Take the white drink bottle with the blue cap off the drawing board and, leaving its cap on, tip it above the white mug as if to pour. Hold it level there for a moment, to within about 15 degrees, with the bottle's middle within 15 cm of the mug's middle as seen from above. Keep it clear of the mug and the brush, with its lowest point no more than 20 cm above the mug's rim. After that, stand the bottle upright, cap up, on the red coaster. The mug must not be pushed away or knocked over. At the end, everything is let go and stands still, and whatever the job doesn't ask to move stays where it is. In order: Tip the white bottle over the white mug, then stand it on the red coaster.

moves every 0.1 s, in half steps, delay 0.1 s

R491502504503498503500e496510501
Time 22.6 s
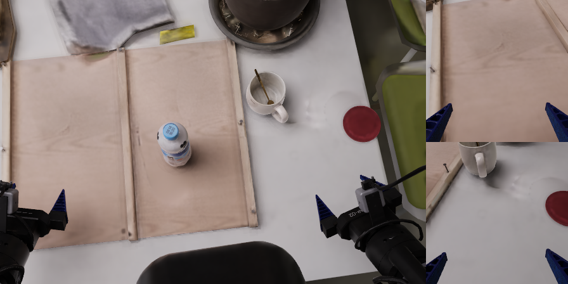C576 R566756289466558574591503540104e610674189 L407758289509559580599501489103e403695170

R465508519511496506500e487538503
R425514535522492513500e471572510
R374512542530484521500e458600522
R327504542534476524500e445612537
R289488535537470527500e433616553
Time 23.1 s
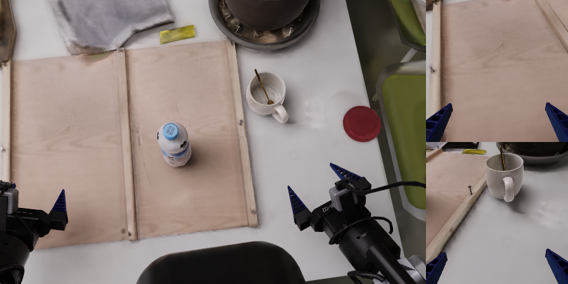C576 R541758298451537579586504551104e602691193 L407758289509559580599501489103e403695170

R267466518541464527500e425606561
R276454496538464525500e427586562
R317452484531468519500e441562555
R385464483518478512500e463534537
R455486492507492506500e486512515
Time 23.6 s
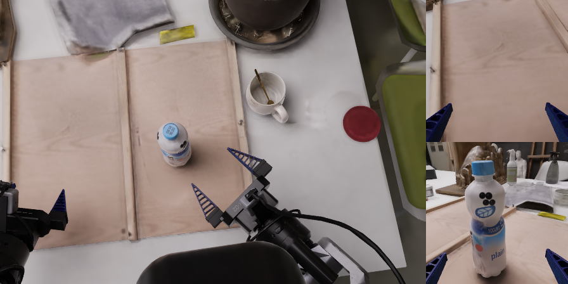C576 R495748298428504569569500572104e588710205 L407758289509559580599501489103e403695170

R490500498
hold
hold
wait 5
R483508523e483514521
R437526574e440540567
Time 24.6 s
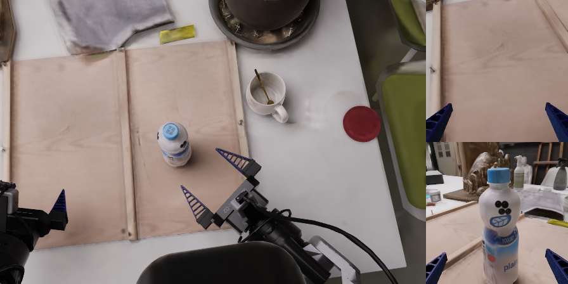C576 R491747299426501568568500574104e584712208 L407758289509559580599501489103e403695170

R392530607e404552602
R399516588e413536589
R451508538e460512540
R492508507
R502506498
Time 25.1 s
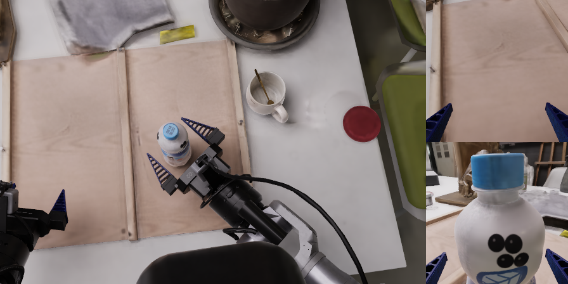C576 R474751315426501567567500574104e570720223 L407758289509559580599501489103e403695170

hold
hold
R502502500498500498460
R502502500498500498460
R500498500500500500460
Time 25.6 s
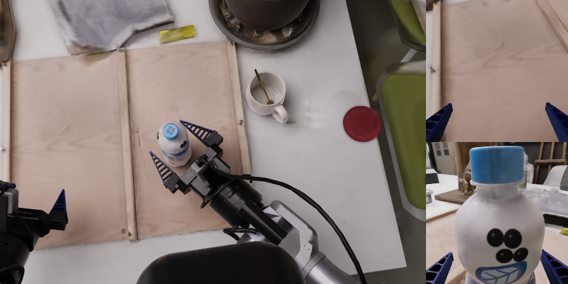C576 R474752315426502567567500574082e570720223 L407758289509559580599501489103e403695170

R500500500500500500460
R500500500500500500460
R500502500500500500460
R500502500500500500460
R500502500500500500460
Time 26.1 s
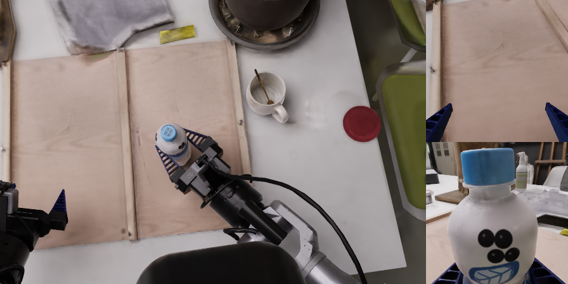C576 R474751315426502567567500574057e570720223 L407758289509559580599501489103e403695170

R500488500
R500476500
R502466500
R502462502
R502464502
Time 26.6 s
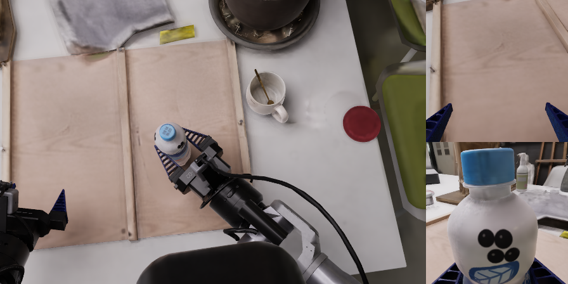C576 R474748315426503567567500574056e571719222 L407758289509559580599501489103e403695170

R502476502
R502488502
R502494502
R501494504
R501494504
R502494502
R500496502
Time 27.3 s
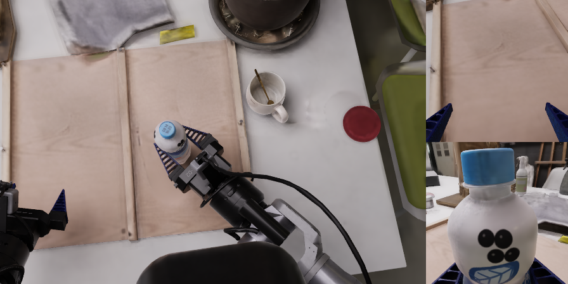C576 R474745315426502567567500574056e572719222 L407758289509559580599501489103e403695170

hold
hold
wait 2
R505498505495502503490e502500502
R520492521484508517490e506498501
R540482540470514532490e508498502
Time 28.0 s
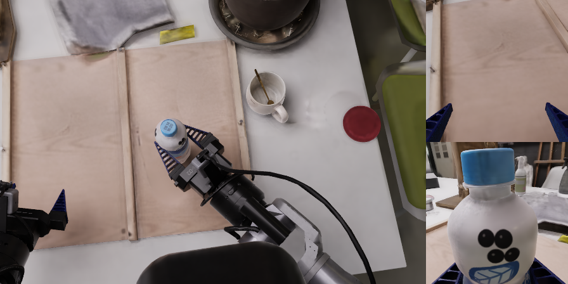C576 R476744317428502569569508572056e573719222 L407758289509559580599501489103e403695170

R557472556457520546490e512496503
R570464563449522556490e512496501
R576458562445524566490e515496499
R581454561445522572490e515496499
R576448554448520577490e516494501
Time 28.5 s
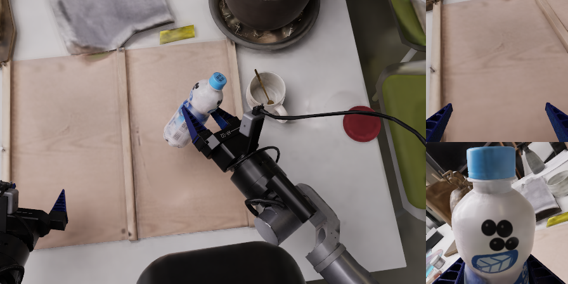C576 R491736331441502580560567543057e575718223 L407758289509559580599501489103e403695170

R570448546453516574490e515494499
R560448534458512569490e513496499
R552454526467508558490e513496499
R537462516476506544490e509496498
R521478509486502526490e504498499
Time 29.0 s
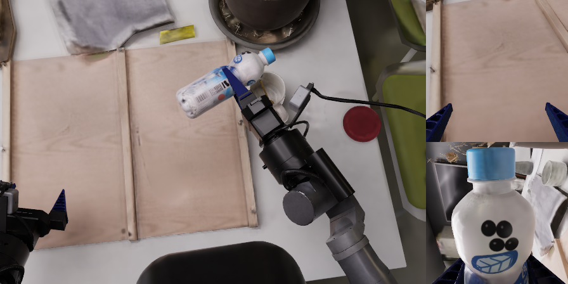C576 R507723341450500587507600504056e579717223 L407758289509559580599501489103e403695170

R508492502496500507490e502498498
hold
hold
hold
hold
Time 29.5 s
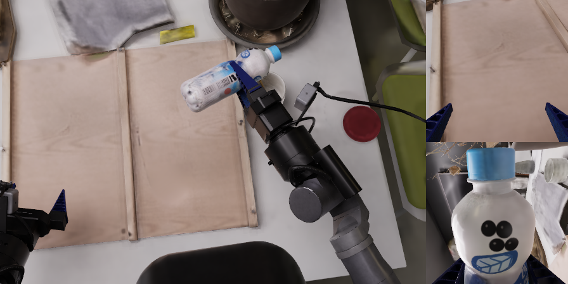C576 R508721342451500587500600500056e579717222 L407758289509559580599501489103e403695170

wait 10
R518502504504504493490e500500492
R570504509515514470490e507496477
R632508513527526441490e520490457
R687506508534534413490e529482441
R720498497535538395490e532474429
R733484482532536382490e533468425
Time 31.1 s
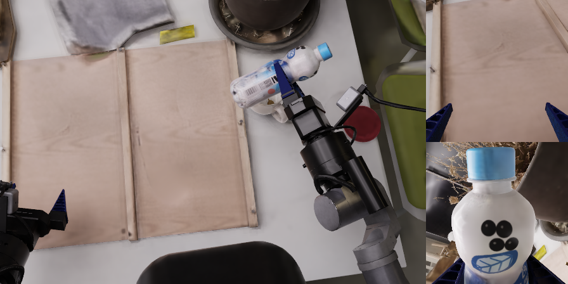C576 R539722343469501595551584516056e583714213 L407758289509559580599501489103e403695170

R723474465524534380490e530462427
R691462458516530391490e525462434
R644462460509522412490e517468449
R584472473506512446490e511480470
R533490489502504480490e503492488
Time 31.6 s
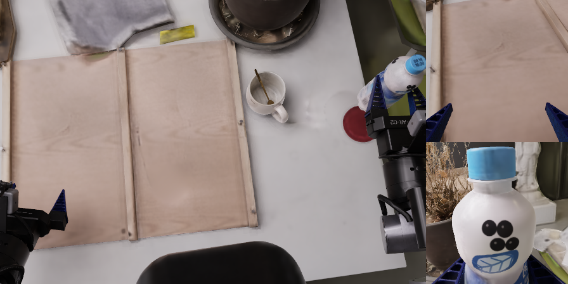C576 R586715335495501600600505505056e590706198 L407758289509559580599501489103e403695170

R504496499
hold
hold
hold
R503508503e498502502
R509530506500502502490e494508507
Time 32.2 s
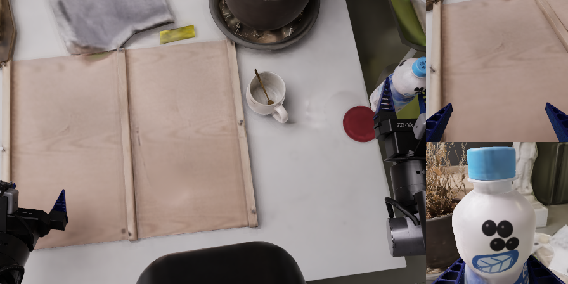C576 R588715335496501600600500504056e590705197 L407758289509559580599501489103e403695170

R514560509e491514514
R512588509500504502490e487518522
R509606506e482522525
R498616502e479522528
R489612495e481520529
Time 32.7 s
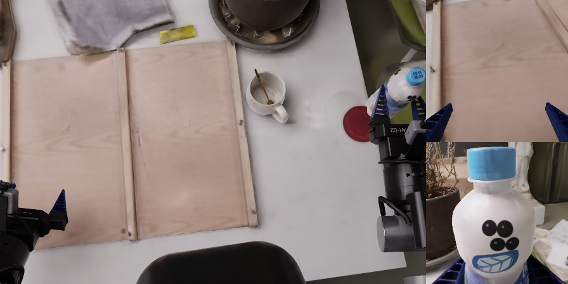C576 R592732336499500600600500501056e587709201 L407758289509559580599501489103e403695170

R483600492498496500490e484518525
R481578492e487514520
R487548493e491508512
R493520496e495504503
R496504499
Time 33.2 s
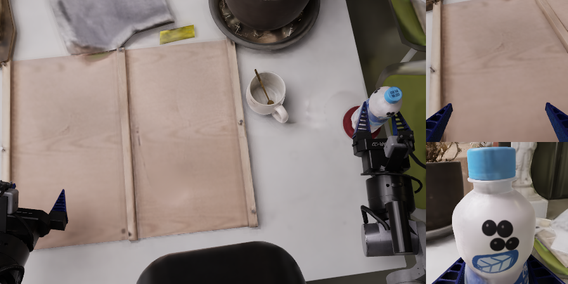C576 R589751335497501600600500503056e584712206 L407758289509559580599501489103e403695170

R496502499
hold
hold
R498502502498498500534
R498500502498498500534
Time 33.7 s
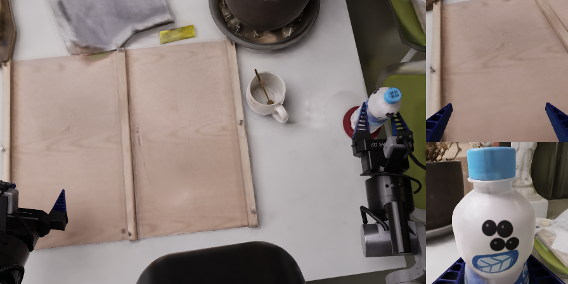C576 R589751335497501600600500503059e584712206 L407758289509559580599501489103e403695170

R498500500500500500529
R498504498500500500510
hold
hold
hold
